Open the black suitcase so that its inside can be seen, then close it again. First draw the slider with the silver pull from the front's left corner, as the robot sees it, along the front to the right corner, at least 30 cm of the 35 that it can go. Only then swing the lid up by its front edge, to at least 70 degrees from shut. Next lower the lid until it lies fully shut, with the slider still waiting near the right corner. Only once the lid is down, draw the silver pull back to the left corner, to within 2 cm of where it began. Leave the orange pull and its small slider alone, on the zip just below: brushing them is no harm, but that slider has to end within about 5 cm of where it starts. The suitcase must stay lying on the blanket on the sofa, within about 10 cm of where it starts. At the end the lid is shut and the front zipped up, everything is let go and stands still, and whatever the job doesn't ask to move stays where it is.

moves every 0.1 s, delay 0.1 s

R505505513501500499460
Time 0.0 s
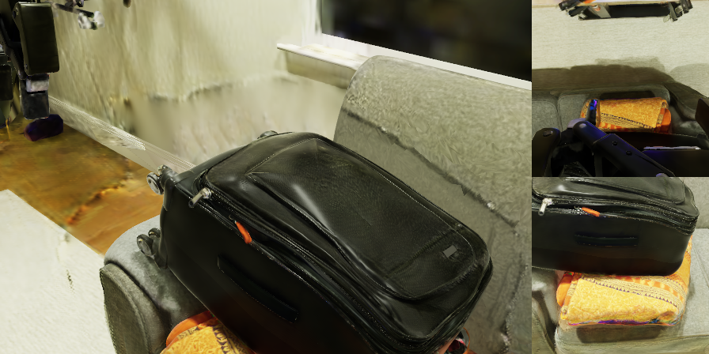C529 R438560383497599485434509574087e363494304

R511511525502499499460
R514515533503499499463
R514514531503500499473
R512511529503500498482
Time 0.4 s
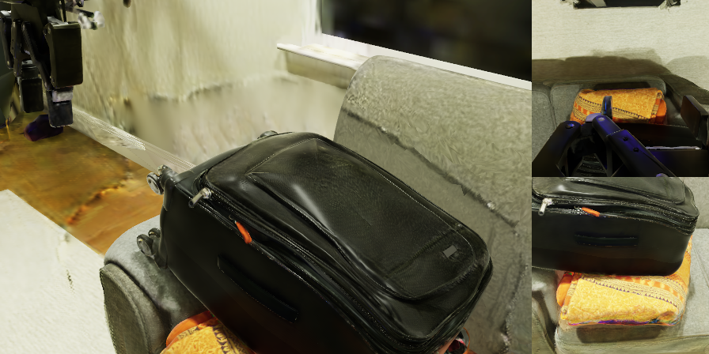C529 R443565395499599489433507574057e368492309

R511512530502499498491
R513514531502499499500
R514515530503499499500
R513514529503499499500
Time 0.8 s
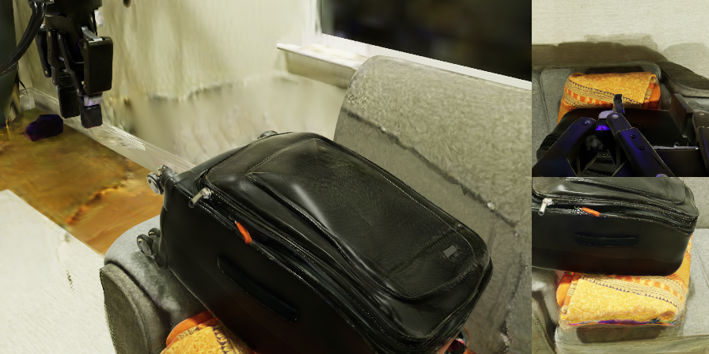C529 R448571407501600493432506573048e375489316

R511514529503500498500
R512515530502500499500
R513516530502499499500
R513517529503499499500
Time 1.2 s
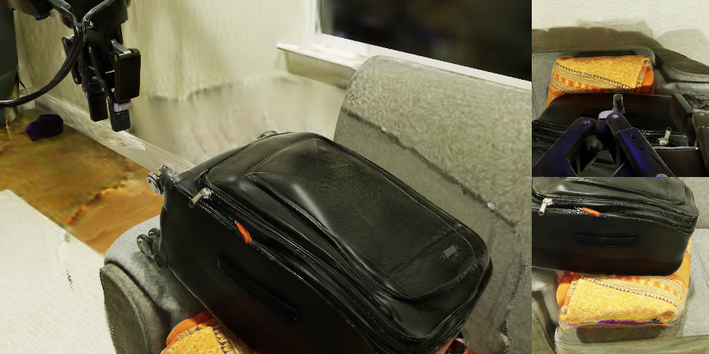C529 R452578419503600496431505572048e382488325

R512516528503499498500
R512517527503500498500
R513517528502500498500
R513519528502499498500
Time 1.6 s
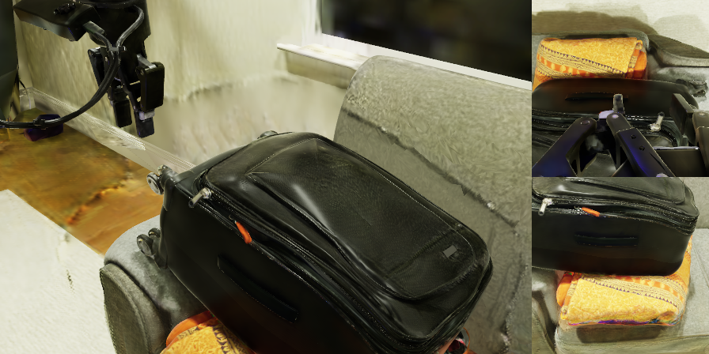C529 R457585431505600501430503572048e389488333

R512519527502499498500
R512519526503499498500
R513520525503499498500
R512521525502500498500
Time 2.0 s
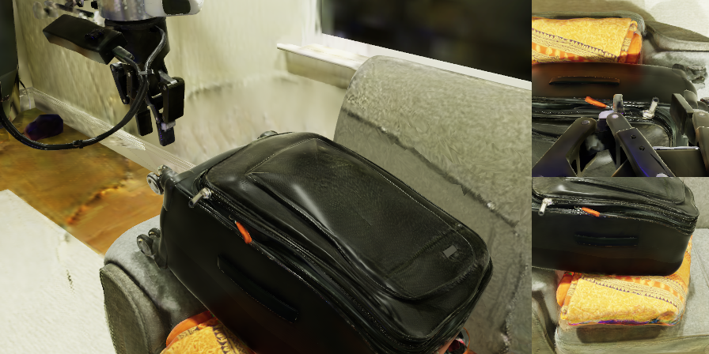C529 R461593442508600505429502570048e397490342

R511523525502500498500
R511523525502499498500
R511524523503499498500
R507513513
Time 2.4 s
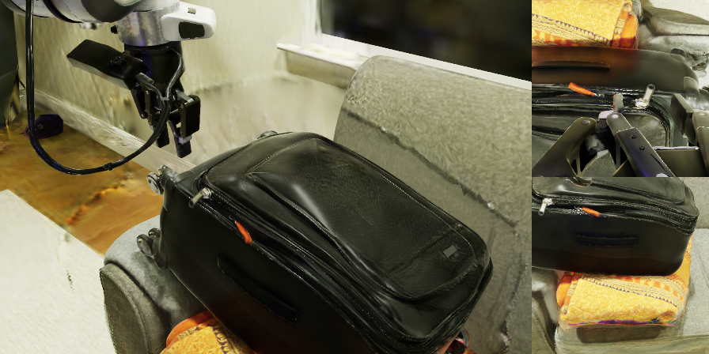C529 R465602451509599508428501570048e403493349

R505512511
R505512511501500499500
R506518514
R505512509
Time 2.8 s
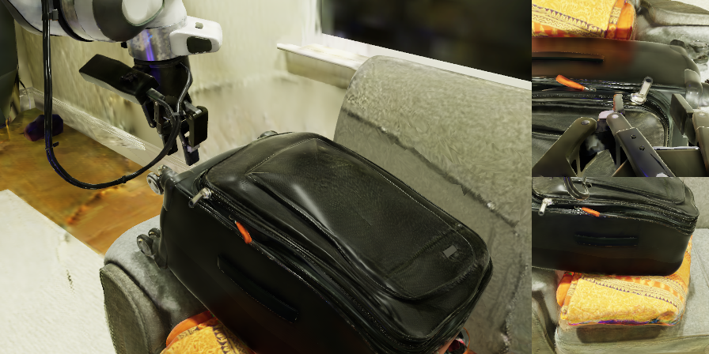C529 R467610457510599510428500569048e407496354

R504506505501500499500
R503505505
R503510505
R503509505
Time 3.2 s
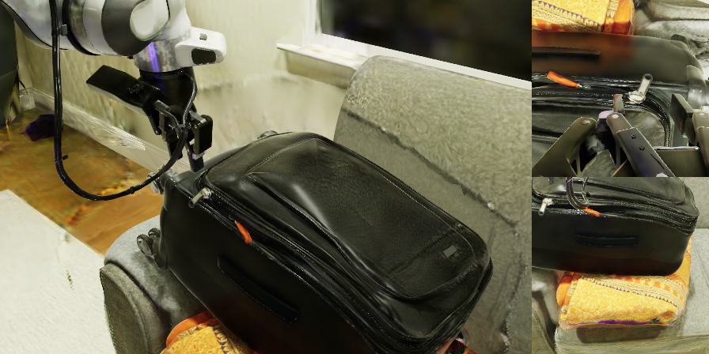C529 R468613459510599511428500569048e409498357

R503506505501500499500
R502505504
R503507504
R503507504
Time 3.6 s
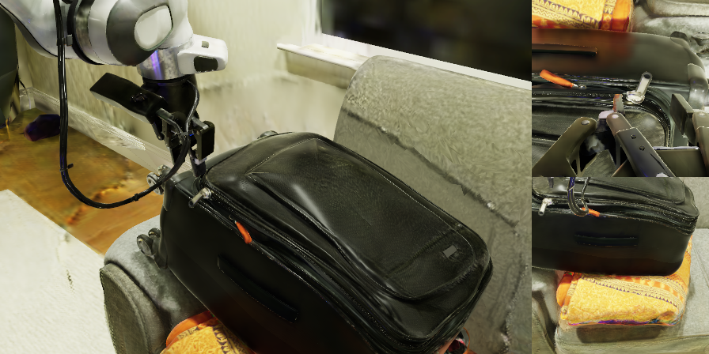C529 R468615460511599512428499569048e411499358

R503503503
hold
hold
hold
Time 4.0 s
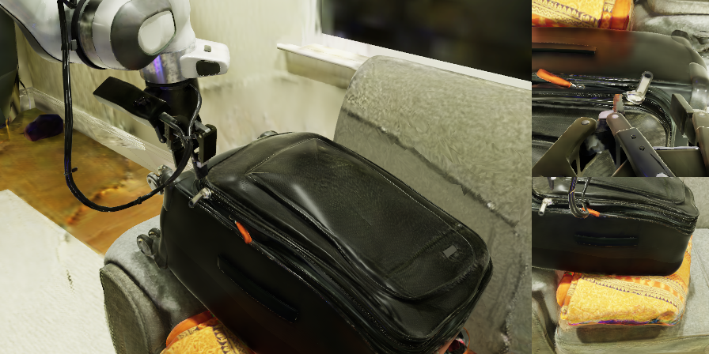C529 R469616461511599512428500569048e412500360

hold
R503510501
R505518502
R506522504
R506517504500501499500
R504510503
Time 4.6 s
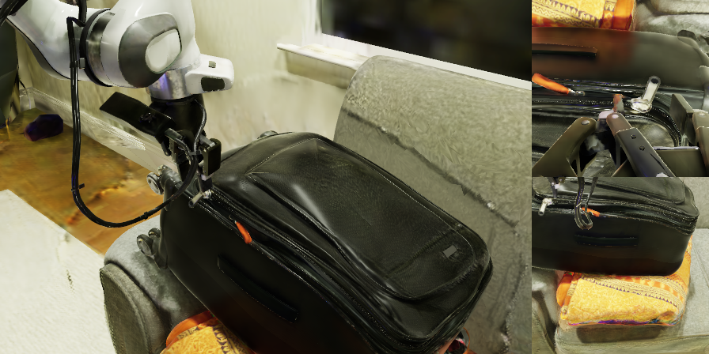C529 R471623462512599512428500570048e414502363

R502509502
R503508502
R503508502
R502507502
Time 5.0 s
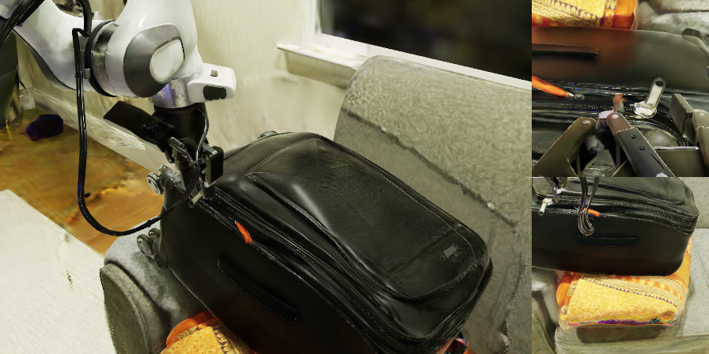C529 R472626462512599512428500570048e416504364

R501508502
R502507501
R502504501
R501501501
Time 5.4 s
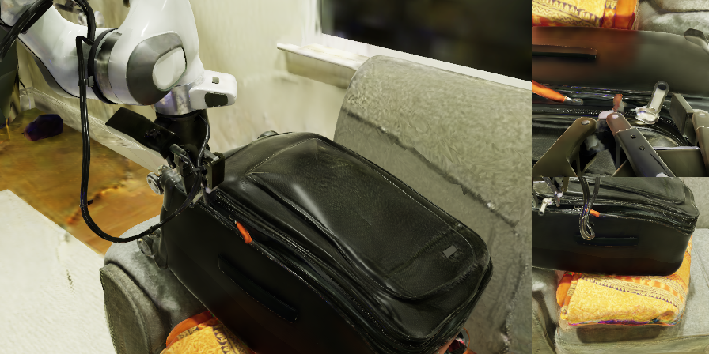C529 R472629463512599512429500570048e416505365

hold
hold
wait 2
R501501500500500500460
R501500500500500500460
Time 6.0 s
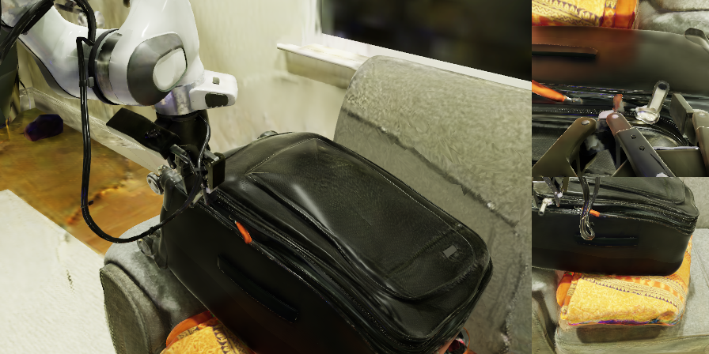C529 R472629463512599512429500570045e416505365

R501500500501500500460
R501500499501500500464
R502500497501500501473
R503500496501500501475
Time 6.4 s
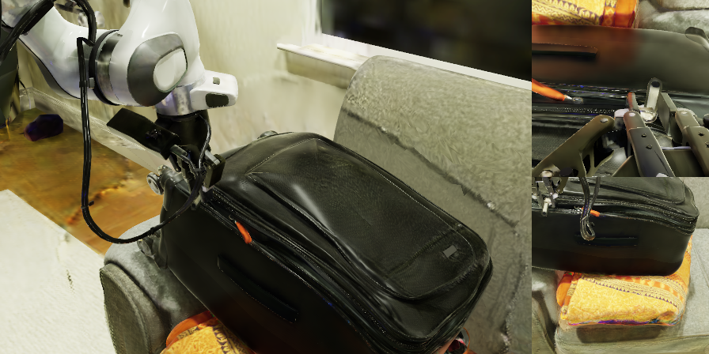C529 R472629463512599512429500570024e417505365

R508500491501499502476
R512500487502499502476
R519500480504499504490
R523500476505499504490
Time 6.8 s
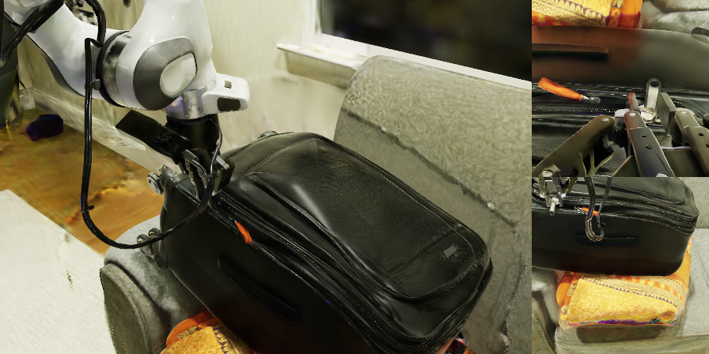C529 R477629458509599515428496569024e419504362

R525501475505499505490
R524501476505498504490
R523502477505498504490
R523503477505498505490
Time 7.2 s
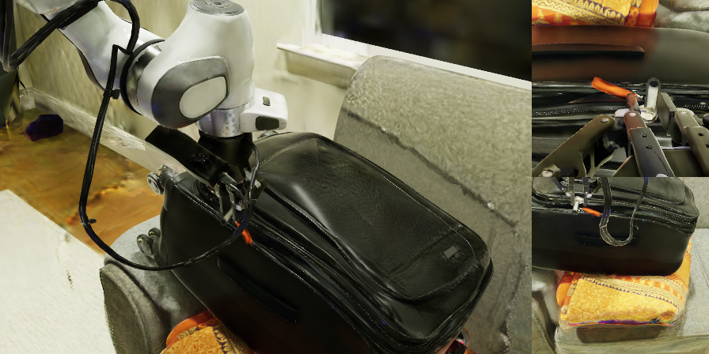C529 R489629448502598521427487567024e424504357

R524503478505498505490
R524504478504498505490
R523504479504498505490
R523505479505498505490
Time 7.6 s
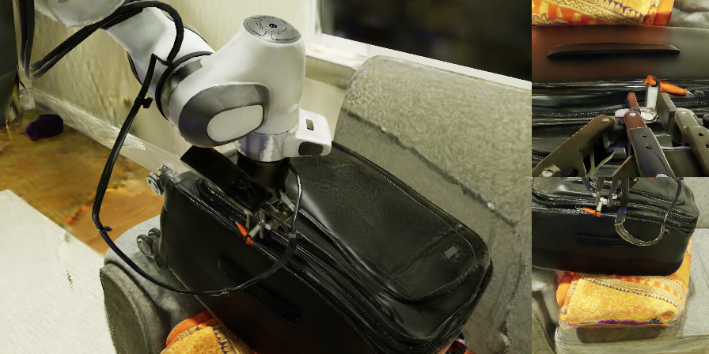C529 R499631439495596527427478565024e431506352

R524506478505498505490
R524506478505499505490
R523507479505499505490
R523507479505498505490
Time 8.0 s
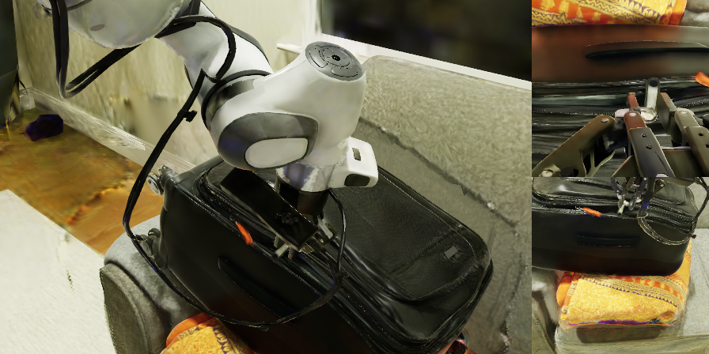C529 R510634430488594533428469562024e438510348

R523508479504498505490
R523508479504498505490
R523509480505498504490
R524510479505498504490
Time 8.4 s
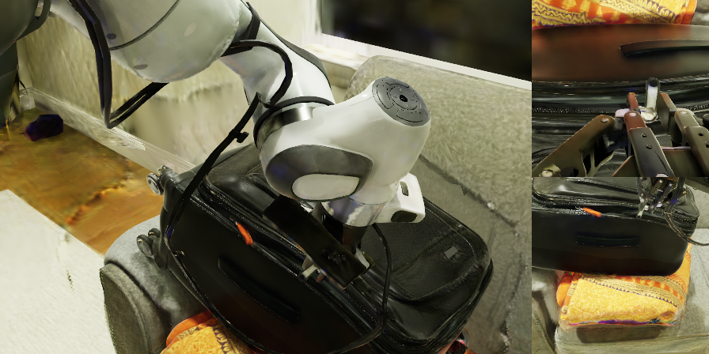C529 R520639421481590538430460559024e446516344

R514505487503499503490
R512504489502499503490
R512505489502499503490
R515507486503498503490
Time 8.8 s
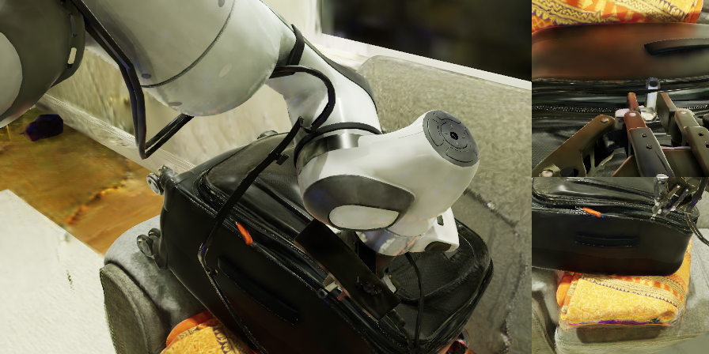C529 R527642417477588542431455557024e451522341

R510504491502499502490
R506501494501499501490
R505501495501499501490
R507503493
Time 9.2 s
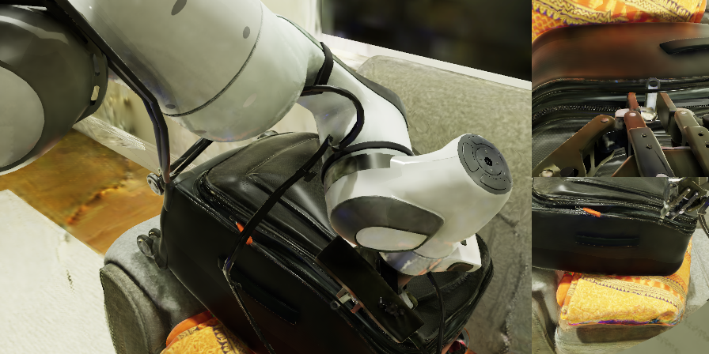C529 R530644414475586543432452555024e455527340

R507503493502499501490
R506502495
R506502495501499501490
R506502495
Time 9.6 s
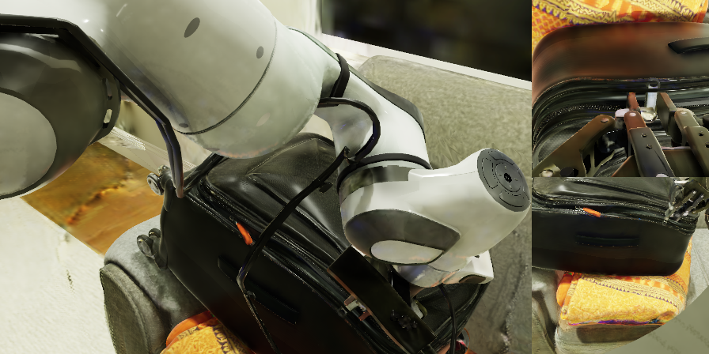C529 R533646412473585545432450554024e457529339

R505501495501499501490
R503500496
R501499498
R500498499
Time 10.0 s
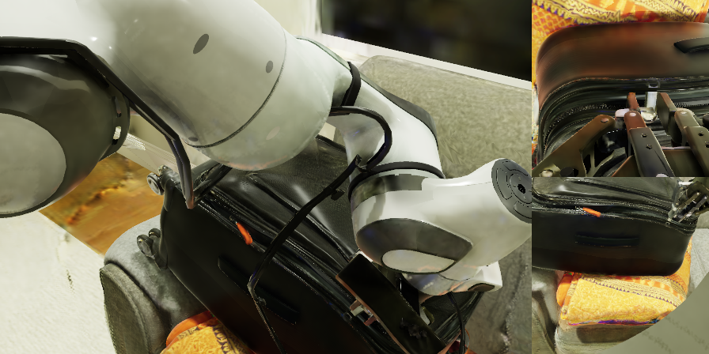C529 R534646411472585545432449554024e458531338

R500498499
R500498499
R500498499
R500498499
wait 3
R500498498500499500524
R500497497500499500524
R498487494500497497524
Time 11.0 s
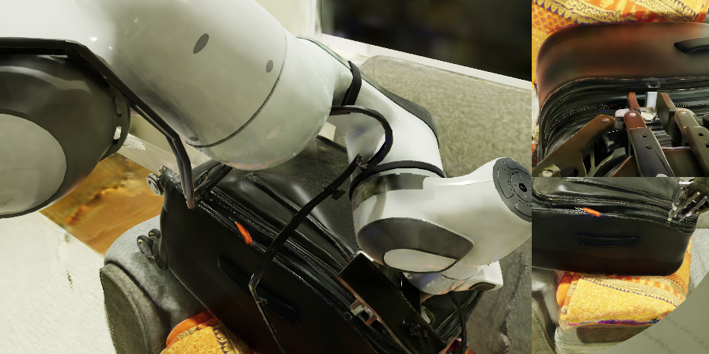C529 R534646410472585545432450553031e457529338

R496480493500495494517
R487478501499494488508
R482483509499494483500
R476487514499494481500
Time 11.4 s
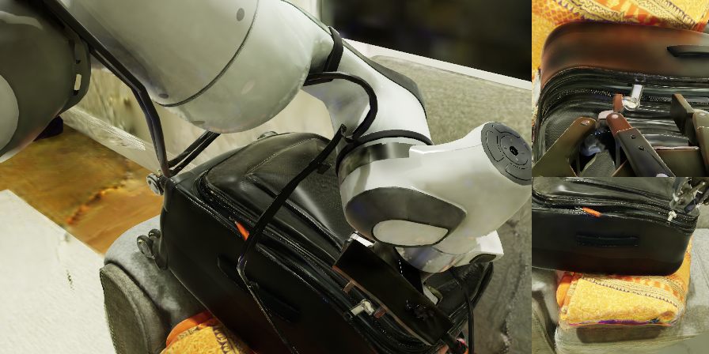C529 R531637409482589542419462545048e450520337

R476487513500494482500
R477486514500494483500
R476487515500493483500
R474488518499492483500
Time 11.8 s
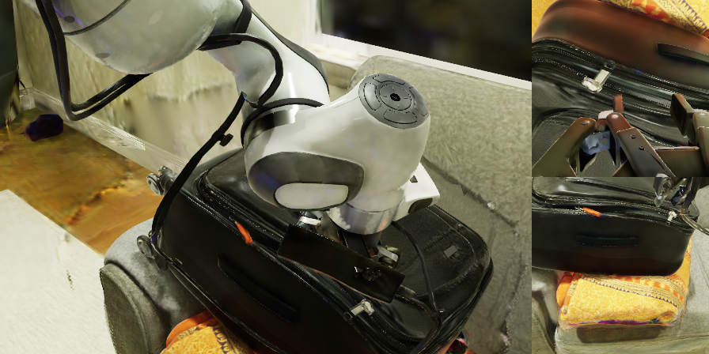C529 R522630415501591541407485535048e438507338

R474488519499493484500
R474490519499492484500
R475491520499492484500
R475493519499492485500
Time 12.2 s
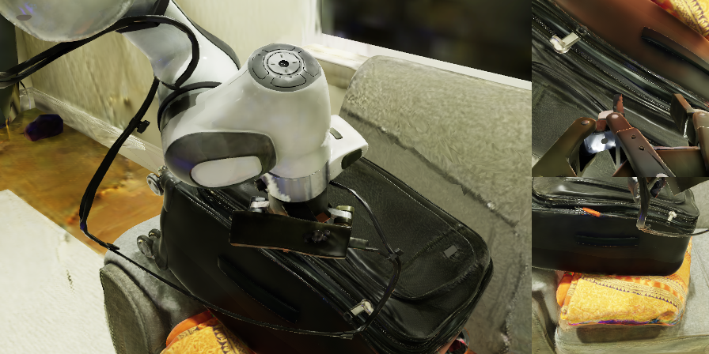C529 R511625423517589542403508522048e428501341

R474492521498491485500
R474493521498491486500
R475494521498491486500
R476496521497490486500
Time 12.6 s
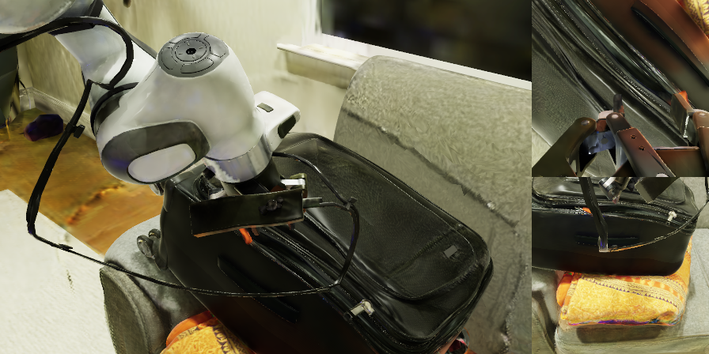C529 R500622432529585543405529506048e420498345

R477497521496490486500
R476497523496490486500
R476497524497489486500
R479500522496489486500
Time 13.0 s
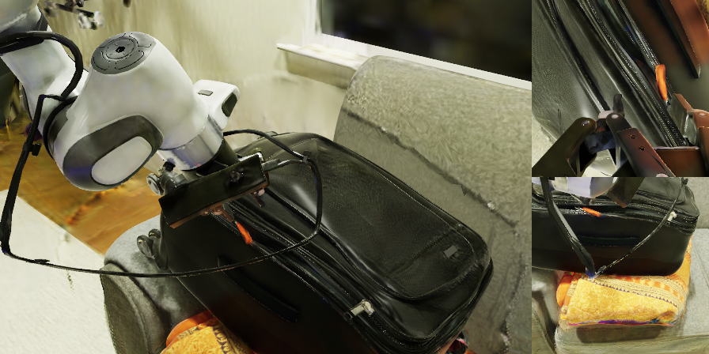C529 R489620442539580545413549488048e413498353

R482502521495489486500
R483503523495489487500
R485503522495489488500
R495502511497494492500
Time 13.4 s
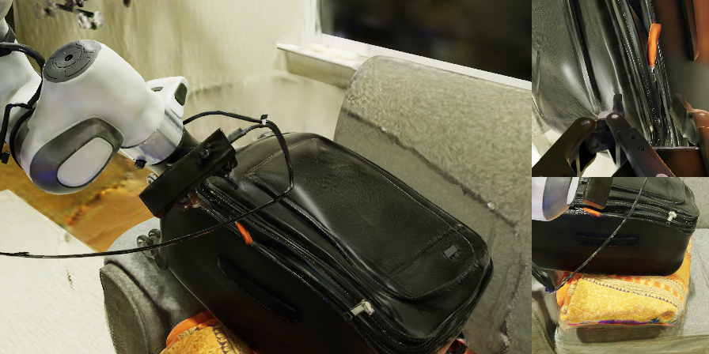C529 R480621452545576548428562468048e407500362

R496503509498495493500
R494504511497493493500
R492504513497493493500
R495502509498496495500
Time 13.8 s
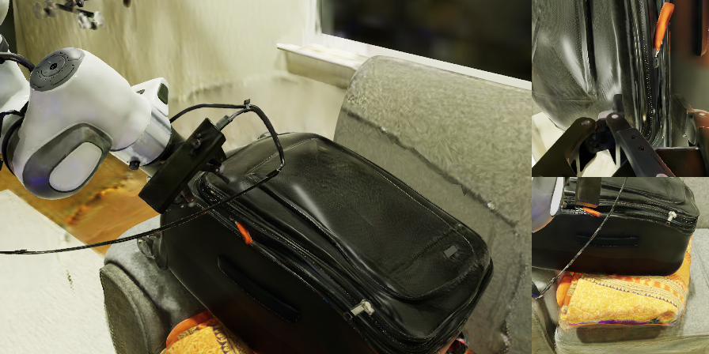C529 R477622457547573550438567459048e405502367

R499501505498497496500
R498502505498496496500
R497503507498496496500
R498504506498497496500
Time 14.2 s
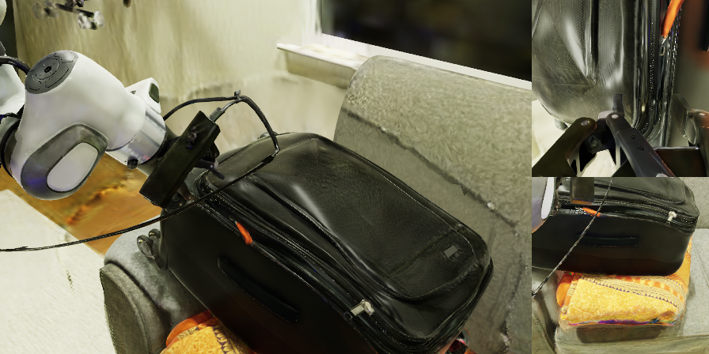C529 R476623459548572550445569453048e404503370

R498503506498497496500
R498502506498497496500
R499502503499498497500
R500501501
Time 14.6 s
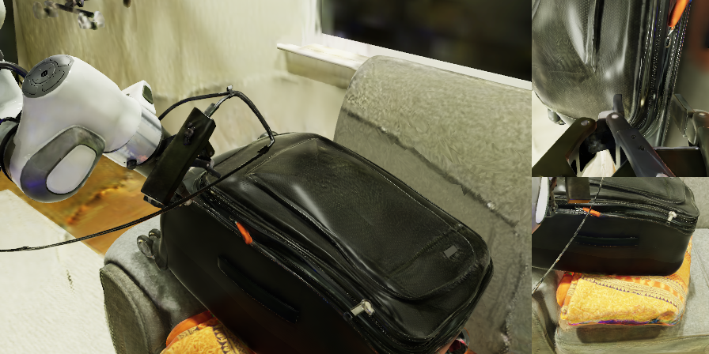C529 R475624461548571551450570449048e403504372

hold
hold
hold
R506505506
R511511512500501499500
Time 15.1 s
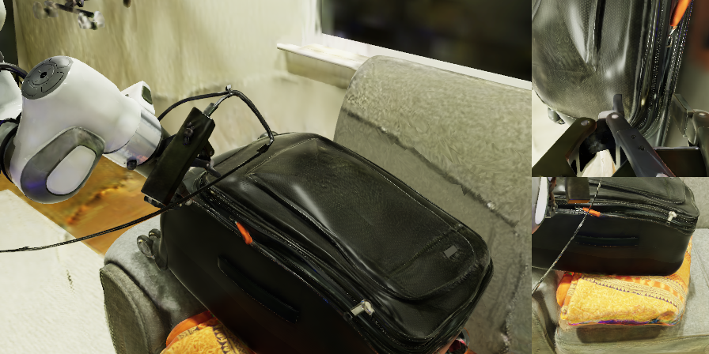C529 R476624462549571551451570449048e403506374

R513509513
R509503510
R505496506
R506497505
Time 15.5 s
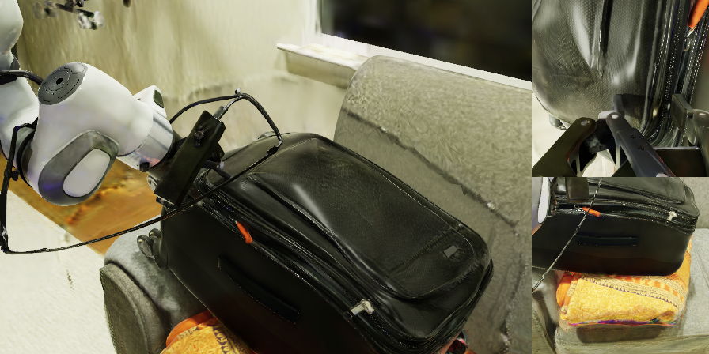C529 R479627466550571550451571449048e404509377

R506495505
R504495504
R503489501
R504482500
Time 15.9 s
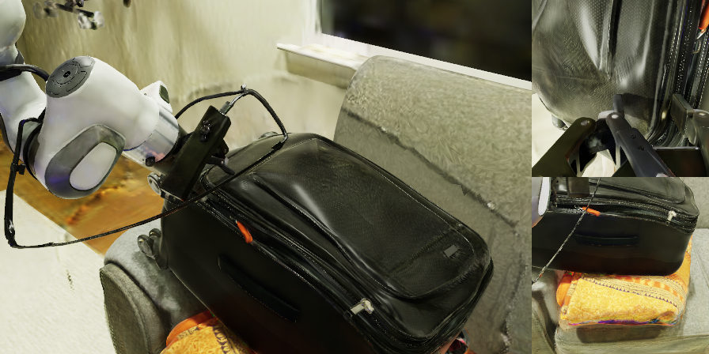C529 R481625467550571550451570449048e404508376

R506473500502500499500
R507470500503501498500
R509465502503500496500
R511462503503500496500
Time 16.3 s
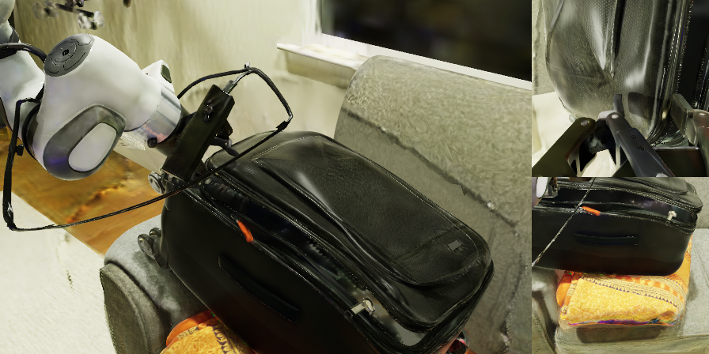C529 R484614467552568552453573451048e402504372

R514458505504500496500
R517457507504500496500
R521457511504500496500
R524456513504500496500
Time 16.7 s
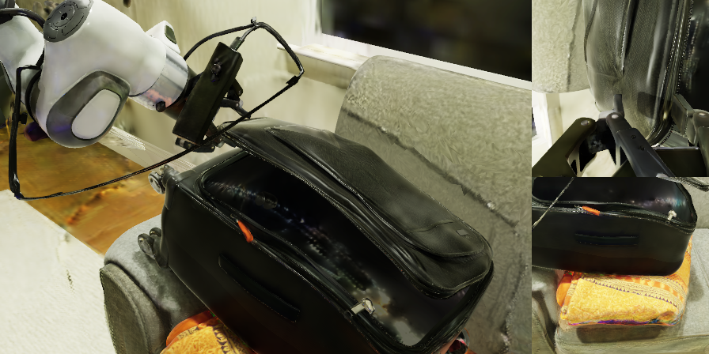C529 R491596470555562556457579456048e399501367

R528459518503500497500
R529464521
R531470525
R532473527
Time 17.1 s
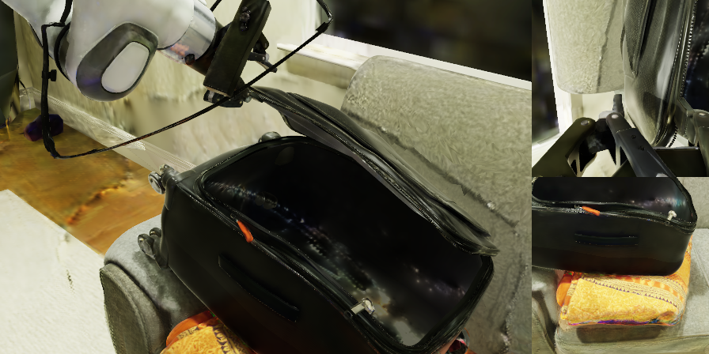C529 R502580478557559558459581458048e400501368

R530479524
R527483521
R522487517
R521486518
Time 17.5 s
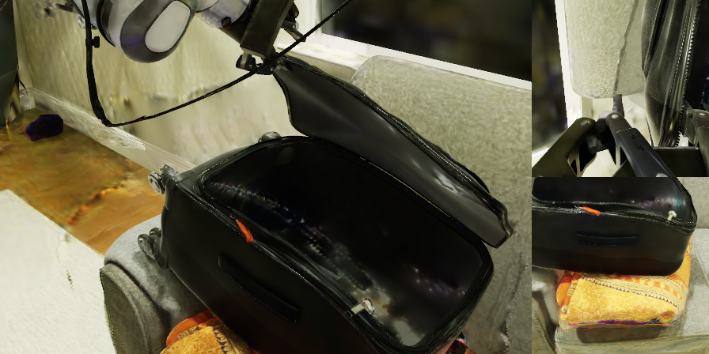C529 R512573486557559558459581457048e402505374

R523485520
R521487519
R522489519
R520490519
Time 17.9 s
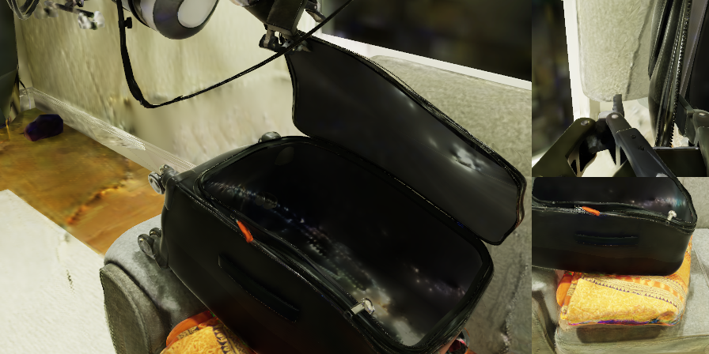C529 R522567494557559558459581457048e407512379

R520490518
R513494512
R509496510
R509497509
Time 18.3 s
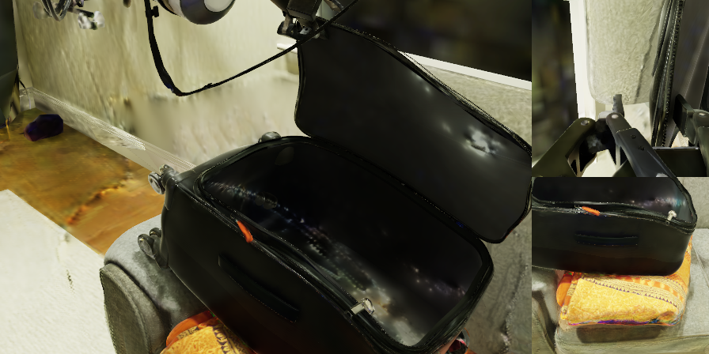C529 R528564499557559557459581457048e412517383

R510497510
R508497508
R506498506
R505498506
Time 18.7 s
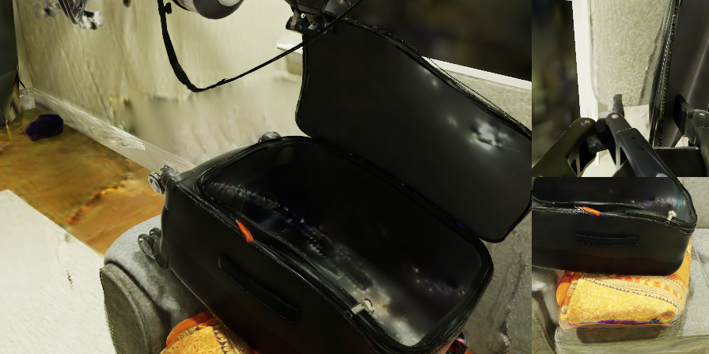C529 R531563502557559557459581457048e414521385

R505498506
R505498506
R504498505
R502499504
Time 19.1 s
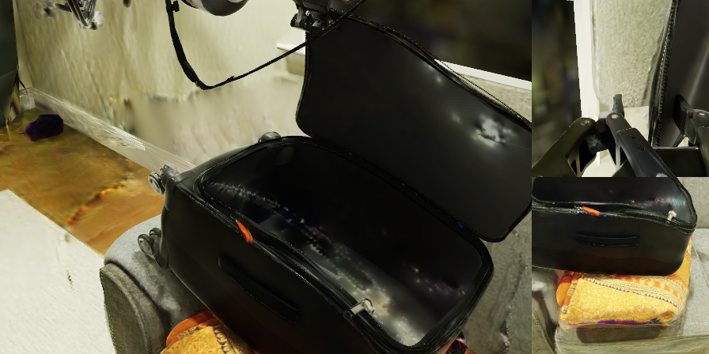C529 R533562504557559557459581457048e416523386

R501499502
hold
hold
R492508491
R485517481
